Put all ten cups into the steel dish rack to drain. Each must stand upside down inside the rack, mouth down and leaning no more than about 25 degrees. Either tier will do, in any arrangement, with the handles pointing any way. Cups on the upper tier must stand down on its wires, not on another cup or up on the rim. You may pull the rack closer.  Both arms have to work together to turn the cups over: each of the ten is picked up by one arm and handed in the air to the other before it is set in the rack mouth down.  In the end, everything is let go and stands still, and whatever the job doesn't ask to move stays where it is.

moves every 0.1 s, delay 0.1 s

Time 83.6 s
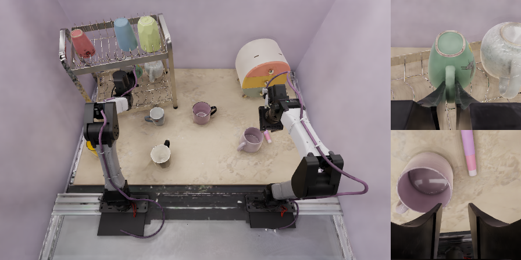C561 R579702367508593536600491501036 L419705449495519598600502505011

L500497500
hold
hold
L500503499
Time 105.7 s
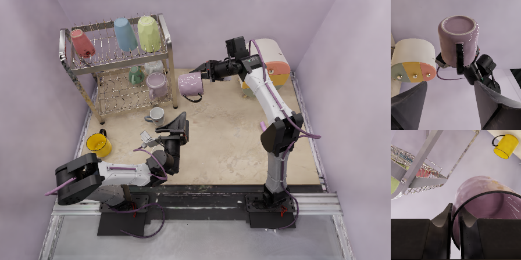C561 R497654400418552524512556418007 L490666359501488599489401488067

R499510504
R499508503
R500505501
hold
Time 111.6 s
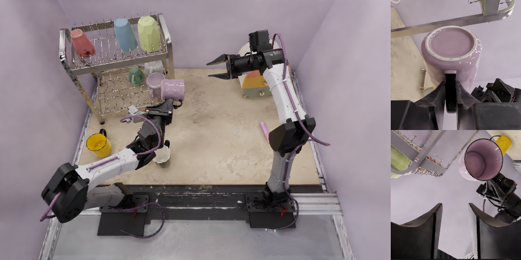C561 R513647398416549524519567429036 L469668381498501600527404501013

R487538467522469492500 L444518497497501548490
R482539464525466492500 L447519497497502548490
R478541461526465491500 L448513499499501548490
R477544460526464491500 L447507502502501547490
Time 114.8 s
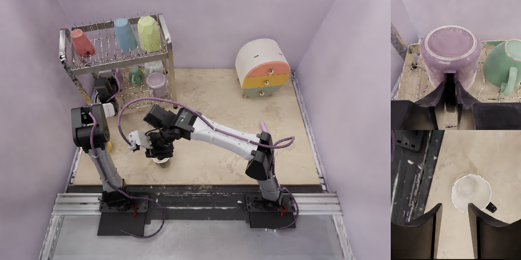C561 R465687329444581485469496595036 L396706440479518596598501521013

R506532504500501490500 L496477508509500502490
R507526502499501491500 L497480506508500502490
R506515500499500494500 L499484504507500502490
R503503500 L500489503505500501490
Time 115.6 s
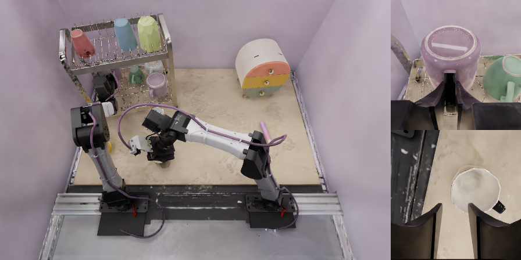C561 R467696330452587485469500595036 L394699442478509597598502522013

R498496500 L501502499
R498496500 L501502499
R499498500 L501502499
R499498500 L501502499
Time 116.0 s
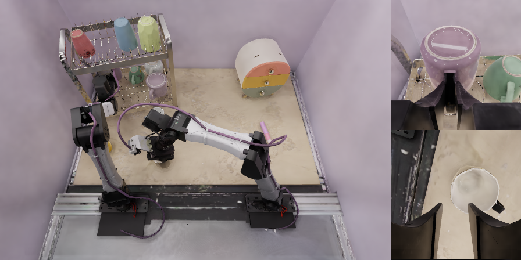C561 R466696330452586485469499595036 L394699442478509597598502522013

L501502499
L501502499
L501502499
L501502499
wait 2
L500502499
R495505500501500502500 L500502499
R489509501501501505500
R488517501502501505500 L499502499
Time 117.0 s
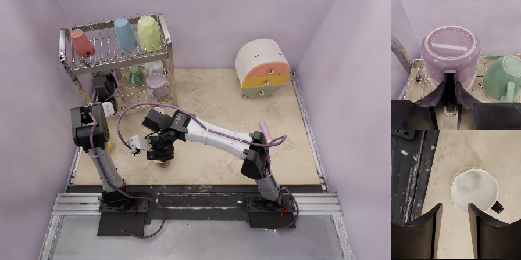C561 R466696330451586485469498595036 L394699442478509597598502522013

R489523499501501504500
R489523498501501504500
R489522499502501505500
R490525498501501505500
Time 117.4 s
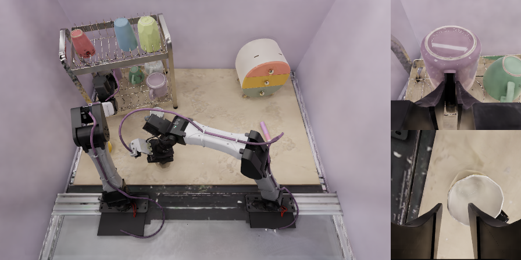C561 R465705331451586485469498595036 L394699442478509597598502522013

R491527498501501504500
R493524497501501503500
R495522496501501502500
R498517495500501501500
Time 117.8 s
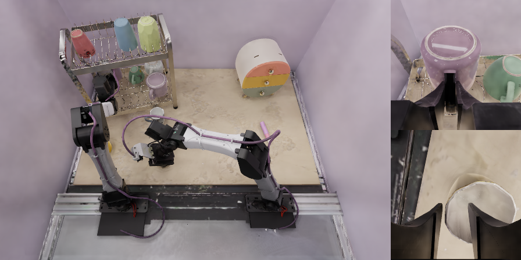C561 R465713330450586486469498595036 L394700442478509597598502522013

R501512494499501499500
R500506495
R499504496
R499504496500501500464
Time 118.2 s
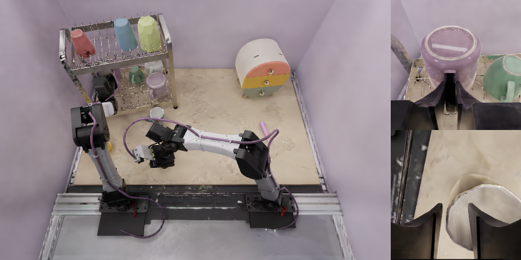C561 R465715330451586485469498595036 L394700442478510597598502522013

R499504496500501500464
R499504496500501500477 L500499500
R499504496500501500493 L500497500501500500490
R499503496500501500493 L500501500502500500490
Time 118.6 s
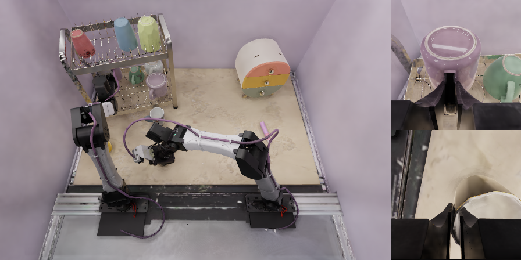C561 R465715330451586485469499595008 L394700442478510597598502522013

R499501496500500500493 L499504500
R502494496499500499493 L498510500
R504487495499500498493 L498514501
R506471494499500497493 L498517501
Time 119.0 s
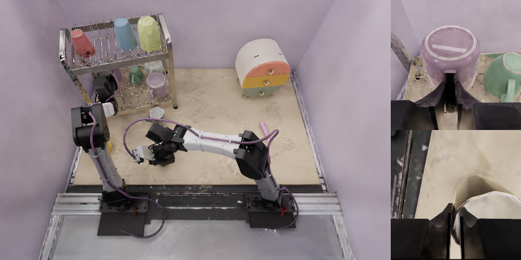C561 R465715330452586485469499595008 L394702442478510597598502522013

R507455493498500497493 L497518500
R501443497498502501493 L498517500
R498441499497503504493 L497514501502500500490
R504450505490509505493 L497508501
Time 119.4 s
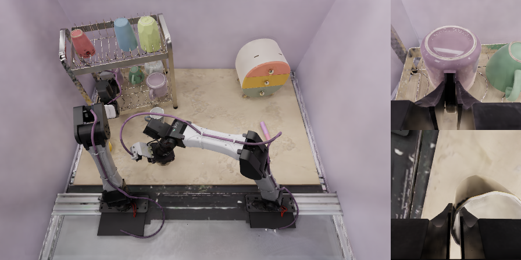C561 R465703329452587484470501595008 L395708442478511597598502522013

R511458511482515505493 L498506500
R519463522474522506493 L498506500
R524462533470528507493 L498506500
R524458538469531509493 L497506500500500499531
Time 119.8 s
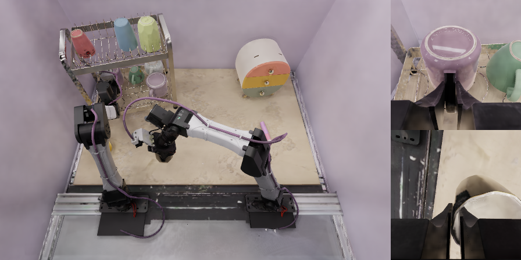C561 R470697335448582477488520597008 L395708442478510597598502522013

R522452536469531512493 L498506500500500499531
R520448531469530514493 L498505500500500499528
R520446529468530515493 L498511499498500499500
R519443529469530516493 L500512491497500499500
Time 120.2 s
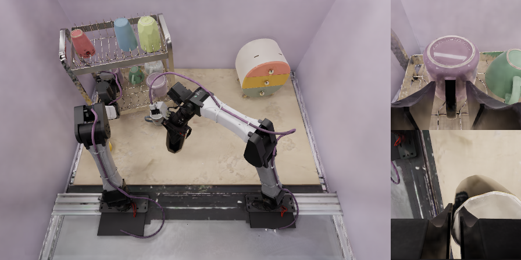C561 R478692350437573475521547586008 L394704443478504598598502522043

R518443530469530516493 L502513483496500499500
R515442531469531516493 L504514471495500498500
R512442531469531516493 L506509462495500498500
R510441530468530516493 L510494458499500496500
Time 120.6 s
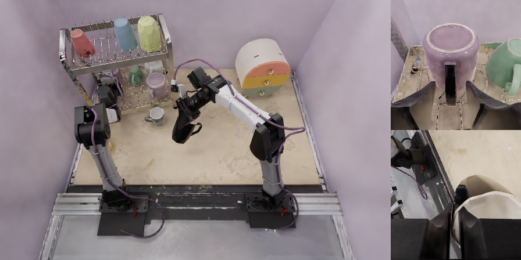C561 R485685364424562480543571556008 L396710436478508597598502522043

R508438530468530516493 L513484459502500494500
R506435531468530516493 L524480458504500488500
R505435531468531516493 L535483456504501482500
R503433531468531516493 L549483452505502475500
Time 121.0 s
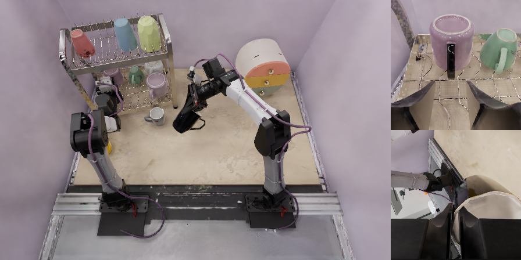C561 R488678376415552491551585515008 L400704422478505597597495522043

R502431532469531516493 L561481450506503470500
R502429531469531516493 L566480449506503467500
R502428531469531516493 L565480448506501466500
R502428532470531514493 L561482448505500464500
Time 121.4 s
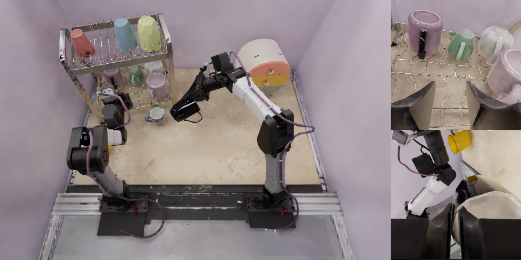C561 R488670387411546503543585470008 L420694407485499599594468514043

R502427534471532513493 L559487447503499463500
R501430531476529512493 L554490447501499462500
R501441529478526511493 L551494446499499462500
R501457523484520508493 L547493446498499461524
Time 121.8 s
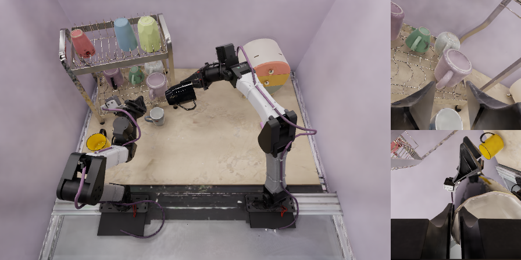C561 R487657395411543515527577442008 L439682393489490599580441503043

R500468519488515507493 L545493446497498460524
R501480513493509504493 L542487447498499458517
R501487508496505503493 L540482448499500456500
R501487505499503503493 L539483451498502457500
